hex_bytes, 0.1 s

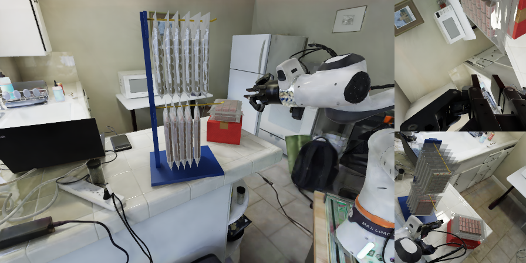R 192 170 701, -46 25 86, -31 86 -41, 21. Camera 466, 0 42 91, 100 0 0

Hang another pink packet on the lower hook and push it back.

85C86486684180876DC1C
